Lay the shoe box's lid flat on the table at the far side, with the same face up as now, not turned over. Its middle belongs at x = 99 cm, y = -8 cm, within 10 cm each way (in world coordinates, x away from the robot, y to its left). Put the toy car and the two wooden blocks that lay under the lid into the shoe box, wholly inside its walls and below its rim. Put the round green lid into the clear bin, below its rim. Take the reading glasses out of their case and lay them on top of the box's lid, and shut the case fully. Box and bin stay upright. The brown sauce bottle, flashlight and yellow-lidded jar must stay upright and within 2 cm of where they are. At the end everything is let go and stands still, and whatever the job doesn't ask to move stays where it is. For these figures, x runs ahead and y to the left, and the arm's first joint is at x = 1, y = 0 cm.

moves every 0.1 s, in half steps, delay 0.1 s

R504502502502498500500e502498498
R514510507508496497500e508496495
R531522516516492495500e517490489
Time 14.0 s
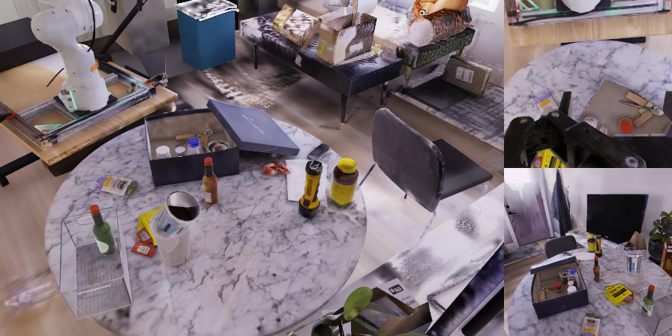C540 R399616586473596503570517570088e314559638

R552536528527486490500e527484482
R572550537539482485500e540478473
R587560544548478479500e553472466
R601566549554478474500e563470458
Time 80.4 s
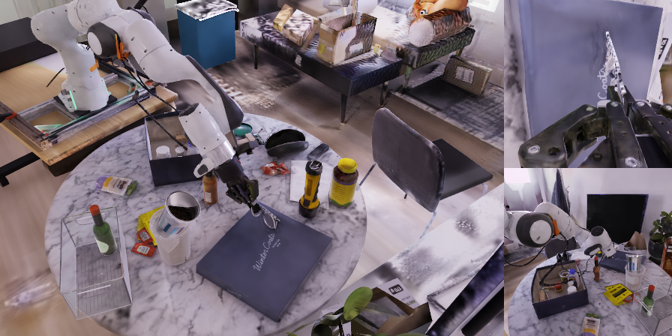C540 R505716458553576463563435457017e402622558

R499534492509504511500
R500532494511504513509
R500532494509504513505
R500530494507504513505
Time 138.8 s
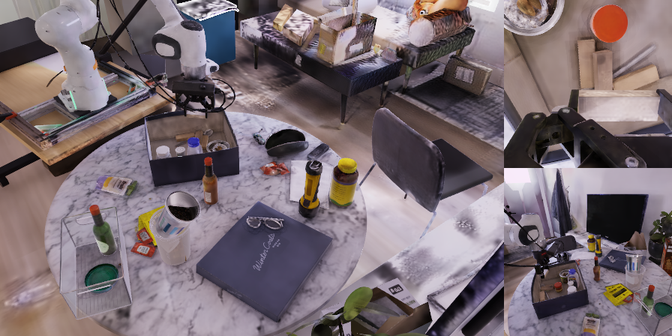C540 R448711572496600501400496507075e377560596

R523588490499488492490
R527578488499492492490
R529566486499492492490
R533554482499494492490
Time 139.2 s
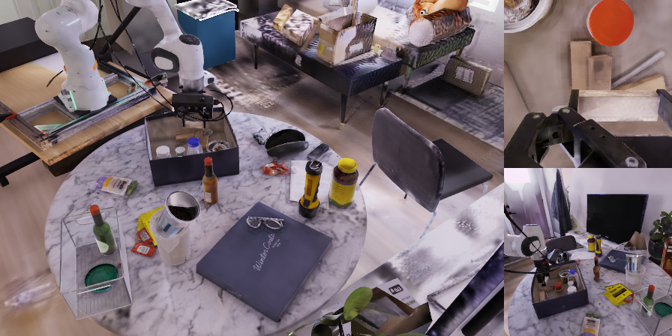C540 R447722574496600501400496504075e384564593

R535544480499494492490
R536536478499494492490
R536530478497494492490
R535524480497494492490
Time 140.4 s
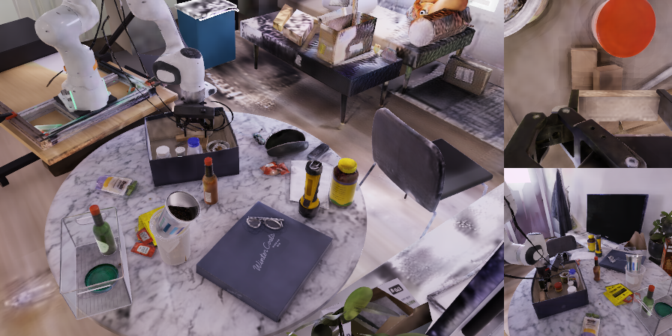C540 R447731573497600501400497504075e391571590

R531508486498496494514
R525508488498496494506
R519506491
R508504495
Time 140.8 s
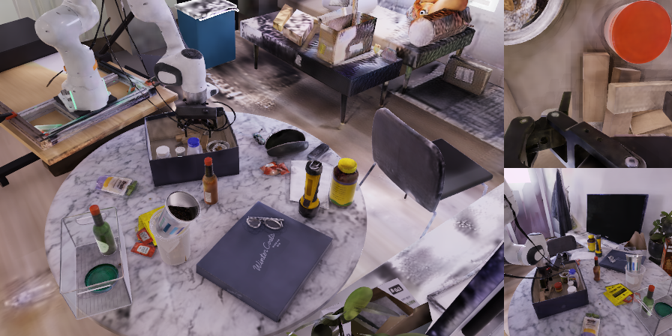C540 R451732571500600500400500503088e392572589

hold
hold
R498496502
R500496502
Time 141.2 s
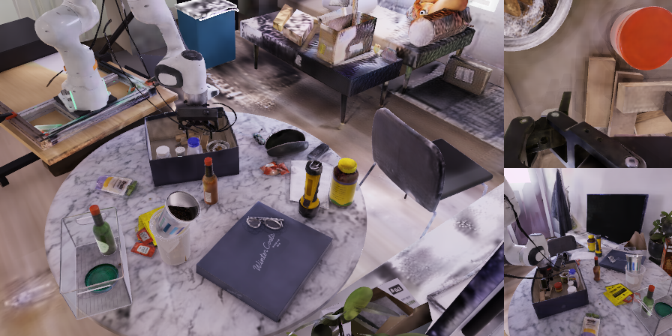C540 R451733571500600500400500502088e393572588

R500496504
R500496504
R500496504
R498496504
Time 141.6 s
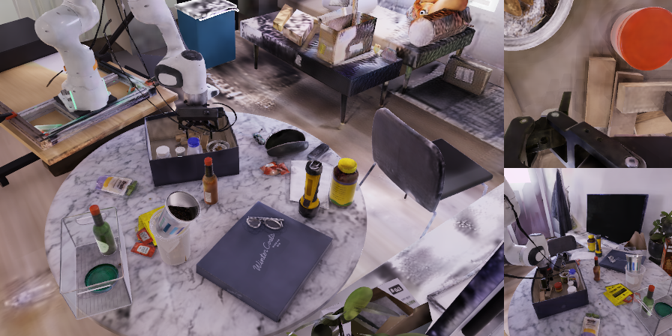C540 R451733571500600500400500502088e392572588

R498496502
R498496500
R498496500
R498496500
R498496502
R498496502
R496496502
R496498502
R496498502
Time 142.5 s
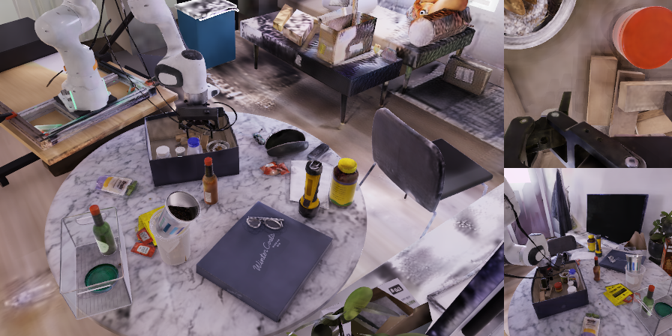C540 R451732571501600500400501502088e392572588

R494500502
R496500502
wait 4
R500466500
R500432500
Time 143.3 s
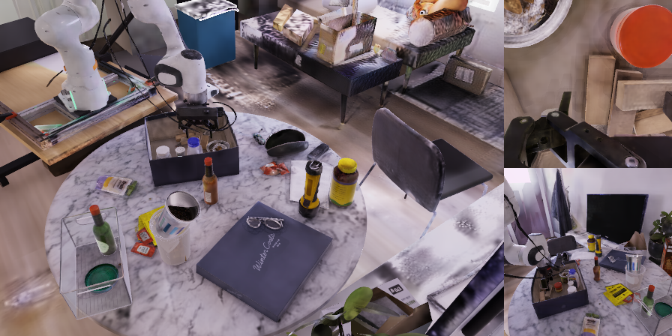C540 R451732571500600500400500502088e390570589

R500388500500502502500
R498356502500504502500
R508350505500518500500
R515358511502534500500
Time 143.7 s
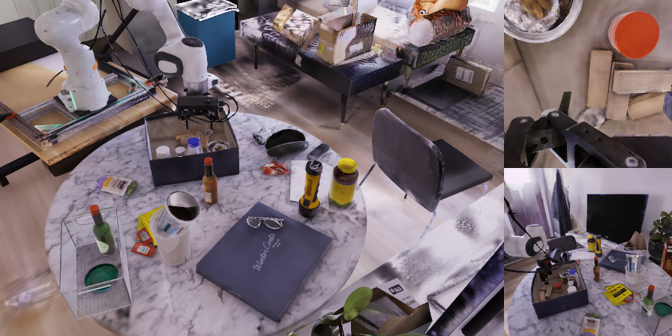C540 R453715570500600499400500503088e382564593

R523396516502546500500
R529434518502554500500
R537470519502556500494
R545490519502558500494
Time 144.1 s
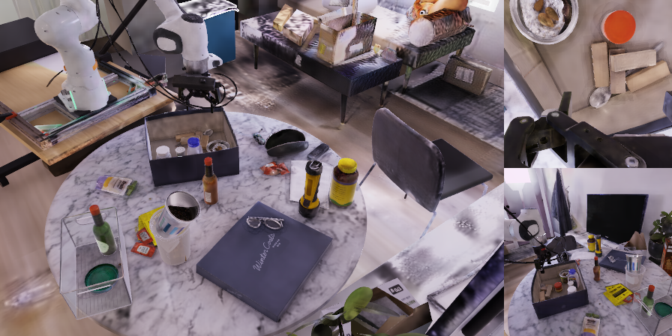C540 R455701571500600499403501525087e373557597

R551502518504560500494
R555506514504560500500
R557510510504560502500
R560514508502560502500
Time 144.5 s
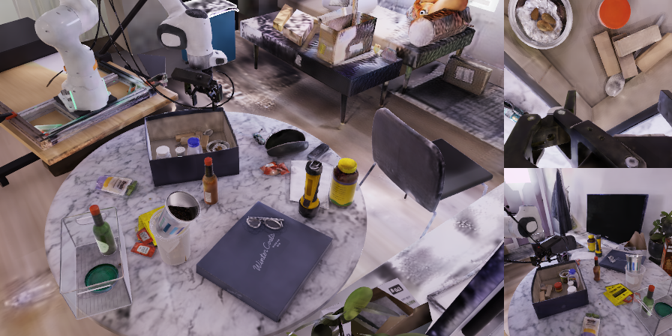C540 R460699573501600499414501550081e374557598

R560516508502560502500
R560516508502560502500
R560516508502560502494
R562516508502560502494
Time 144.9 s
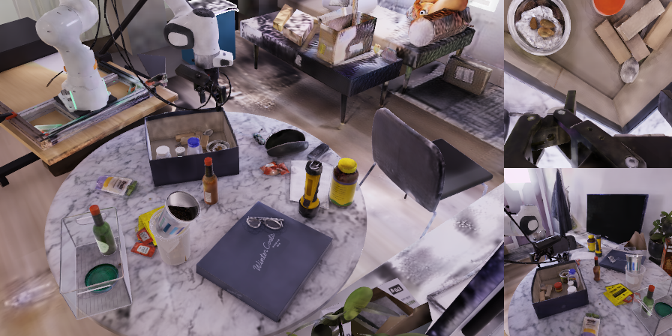C540 R465699574501600499431501572079e377559598

R562516508502560502494
R562516508502560502500
R562516508502560502500
R562516508502560502500
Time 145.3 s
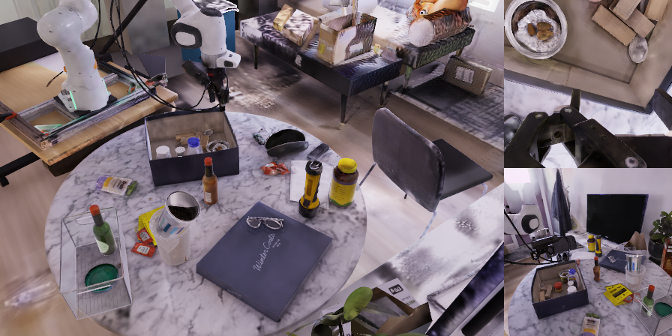C540 R471699575501600499454501589073e381561599

R562518508502560502500
R562518508502560502500
R562518508502560502494
R562518508500560502494
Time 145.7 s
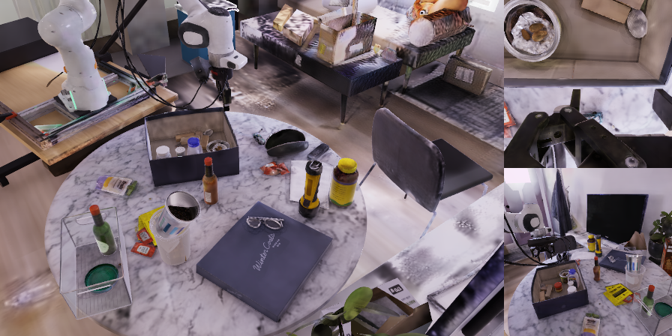C540 R477699577501600500480500598071e384563599

R562518508500560502494
R559520510500560502500
R559520510502560502500
R560520508502560502500
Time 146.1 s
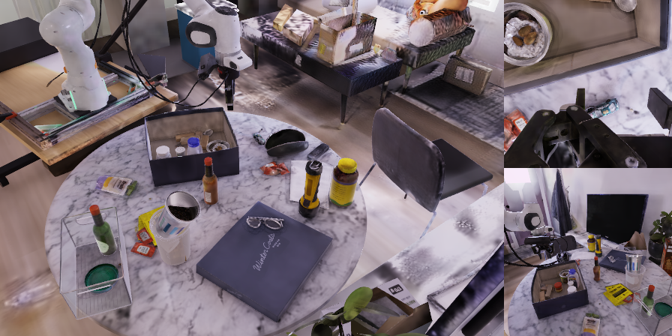C540 R484699578501600500509500600065e388566600

R558520506500560504500
R558520506500560504500
R558520508500558504494
R559520510500558502494
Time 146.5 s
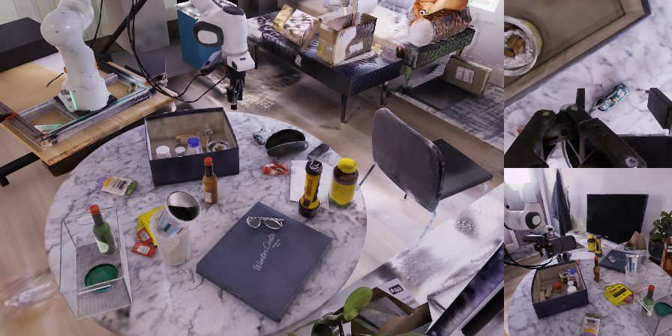C540 R489698579501600500536499593063e392568602

R557520510500558502495
R557520510500560502500
R557520510500560504500
R558522508500560504500
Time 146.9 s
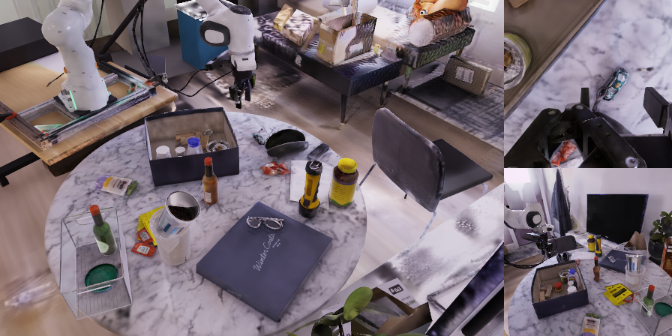C540 R495698580501600501561498579057e395571603

R558524508498558504496
R560528508498558504500
R557548510498556504493
R555564510498552502500
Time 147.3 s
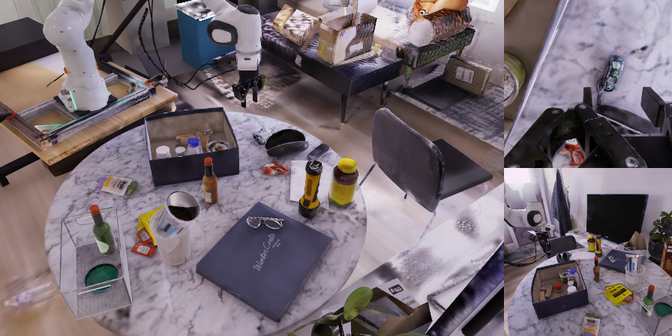C540 R501699581501600501580499560052e399575605

R547568509498542502500
R538570505498528502500
R532564502498518502500
R528556502498512500500
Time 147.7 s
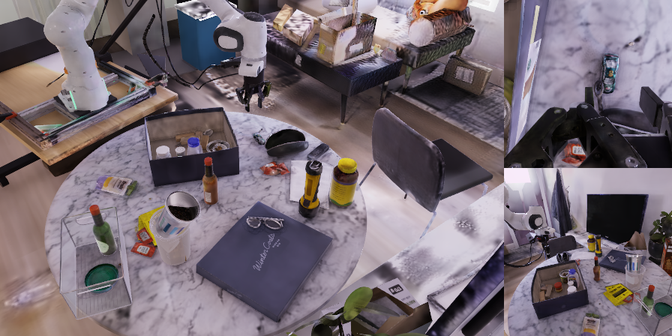C540 R504706582500600501588500547050e404580606

R526550500496510500500
R526546502496508498500
R524544502496508498500
R524542502496506498500
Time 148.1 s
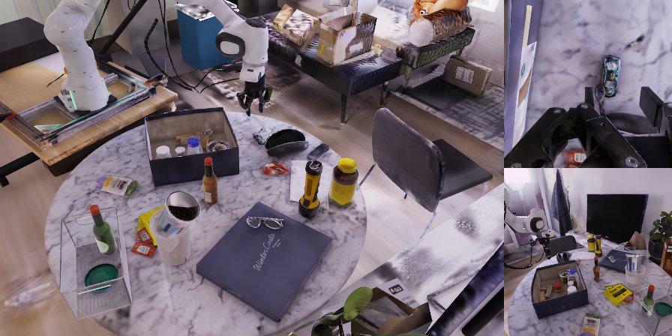C540 R505710582499600501589500545050e406583606

R522542504496506498500
R522540504496506498500
R522534504498506498500
R522530504498506498500
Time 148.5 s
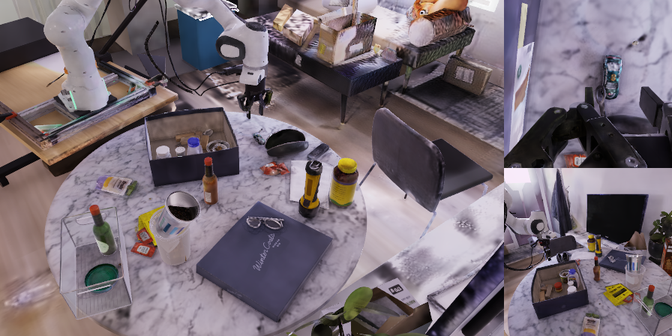C540 R505713582499600501590500544050e407584606

R522526504498506498500
R520524503
R520522503
R520524503
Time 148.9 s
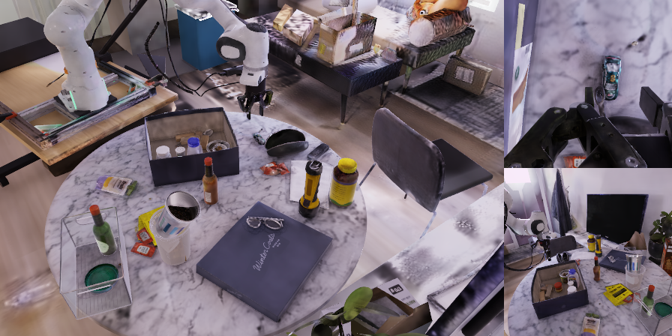C540 R505713582499600502590500544050e408586606

R518522501
R512516501
R508508501
hold
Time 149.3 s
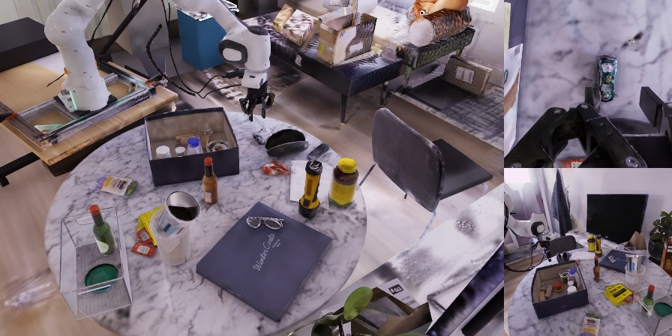C540 R507717582500600500591500542050e409588607

R500496498
R496494498
R494496500
R494496502
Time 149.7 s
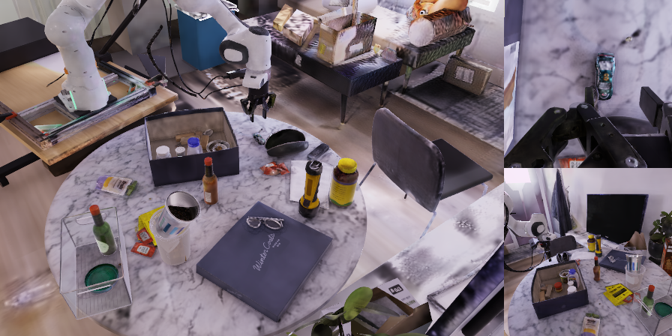C540 R508716582500600500591500542050e410589608

R494498504
R494498504
R494498504
R494498504
R494498504
R496524502
R496552500
R498574498
R504584496
R510576497
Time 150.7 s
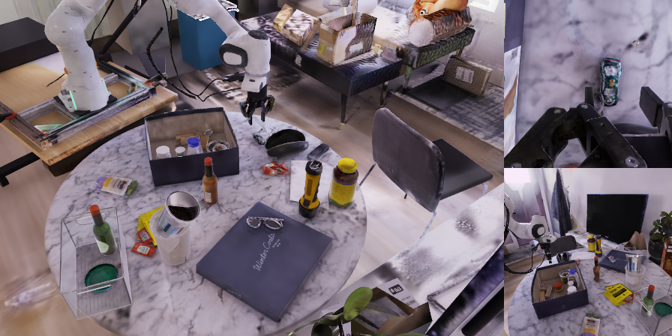C540 R506723582499600500591501541050e411591608

R514566495
R518552495
R522542496
R522536496
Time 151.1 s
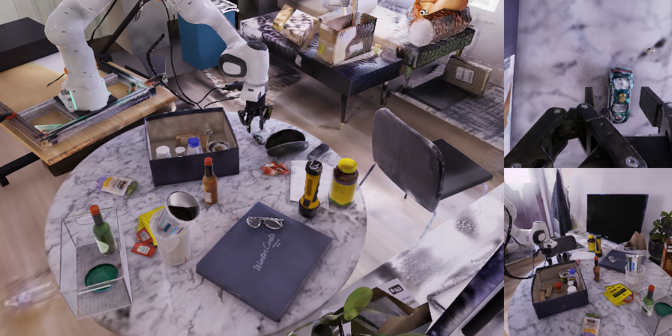C540 R505731582498600499591502541050e413596608

R522530496
R520528495
R520530495
R518530495
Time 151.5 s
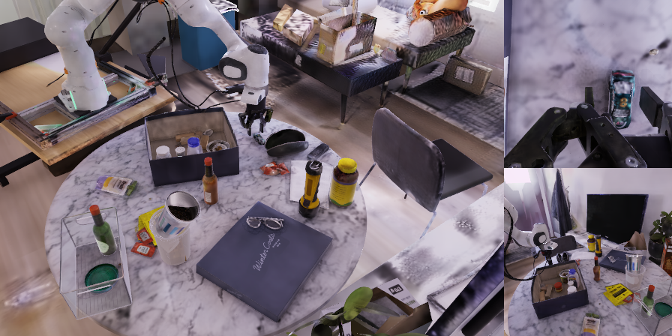C540 R506733582498600499591502541050e414598608

R518532495
R518526495
R518520495
R518516495
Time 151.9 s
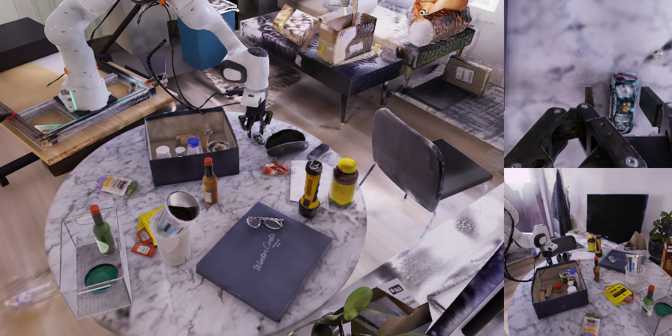C540 R506736582498600499591502541050e415599607

R518514497502496496500
R514512497
R510510497
R506506498500498500460
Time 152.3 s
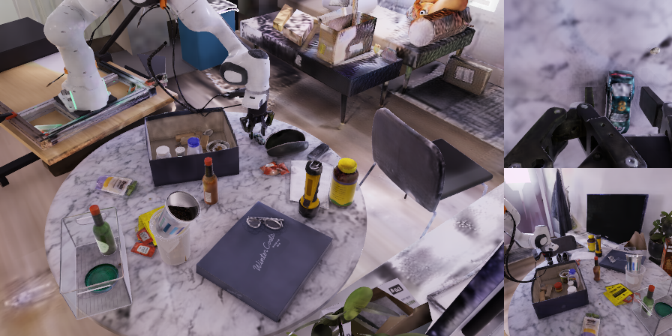C540 R507737581500600500591500542050e416601606

R504502500500498500460
R500498502500498500460
R498496502500500500465
R496496502500500502474
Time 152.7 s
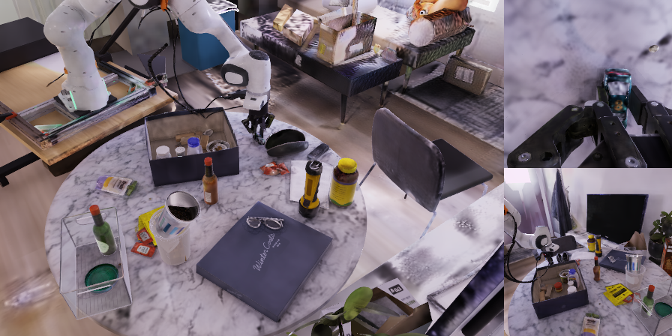C540 R508738581500600500590500543027e416602606

R496496502500500502474
R496496500500500502474
R496496500
R496496502
R496496502
R496496500
R496496500
R496496500
R496498500
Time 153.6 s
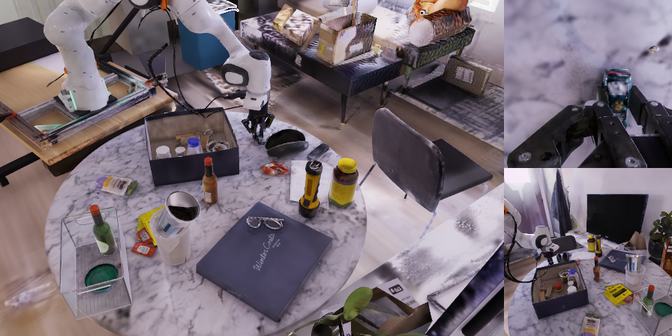C540 R508738582500600500590500543027e416602606

hold
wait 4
R512494495
R527490492
R531468490
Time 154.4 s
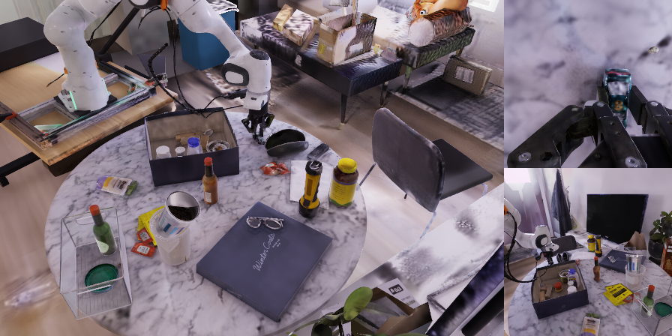C540 R509737582499600501590500543027e416602606

R533450490
R523416492
R513384493
R496362494
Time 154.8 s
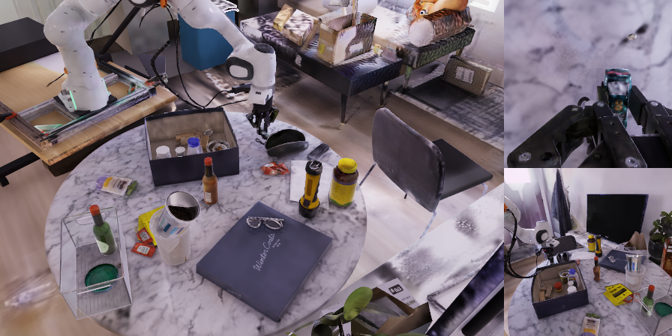C540 R513727581500600502590499543027e414598606

R480350493496496500490
R439368488496488500490
R401392481496482502490
R377434477496476502490
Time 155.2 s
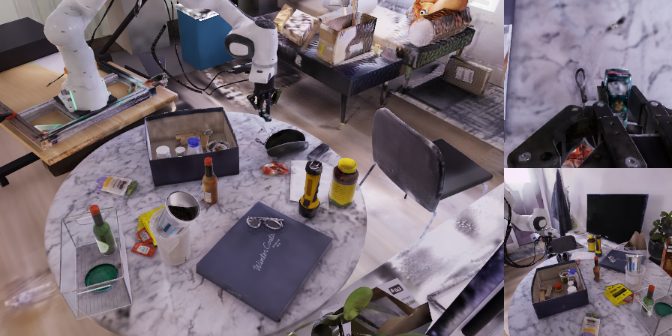C540 R511705579501600501589498546027e407586606

R369466477496474502490
R373486479496474500490
R409498486496480498490
R415500484496480498490
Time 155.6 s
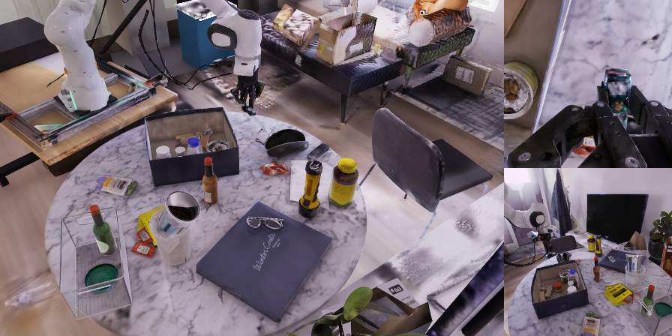C540 R494701576498600502583501555027e398574605

R417500480496478496490
R410498474496476494490
R429496477496482494490
R425492477496482494490
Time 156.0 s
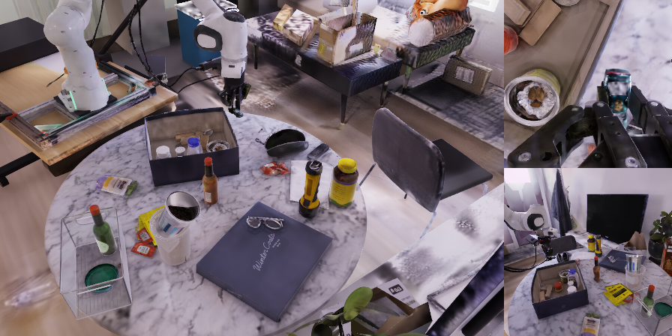C540 R482702573497600502578501563027e392568604

R421492476496480494490
R412492474496476494490
R431492477494480494490
R429492477494480494490
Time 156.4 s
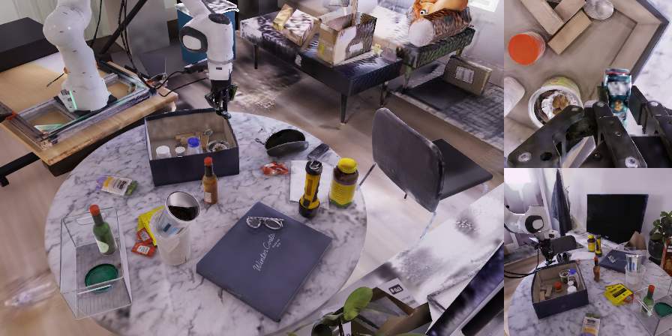C540 R471702571497600502572501569027e385564603

R425490477494478494490
R416492474496476494490
R436492475496482494490
R432490475496480494490
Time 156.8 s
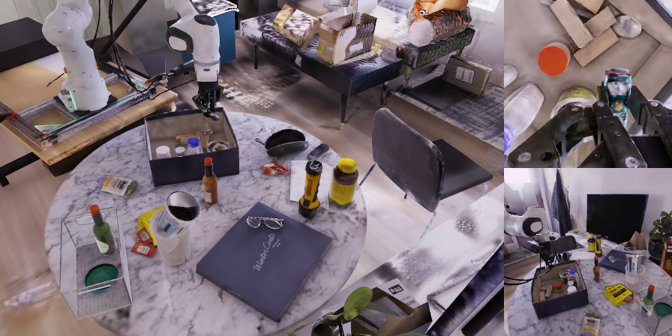C540 R459702568497600502566500575027e379560602

R428488473495478492490
R418490470495476492490
R438490476495482492490
R434488475495480492490
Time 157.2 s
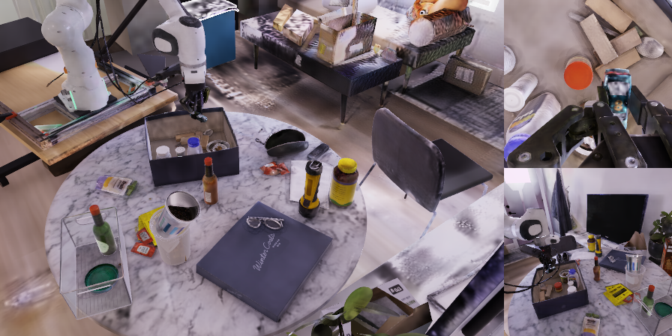C540 R448702565497600502559500581027e372557600

R432488475495478492490
R420488470494476494490
R440488474496482494490
R440500474497482492490
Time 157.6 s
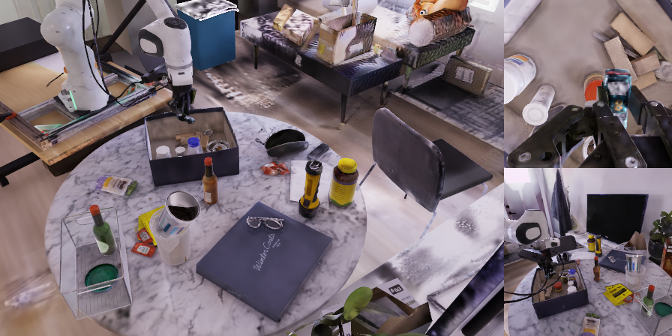C540 R436702563496600502551500586027e366554600

R440514474495480492490
R432526471495478492490
R446550474495482492490
R463566477495486492490
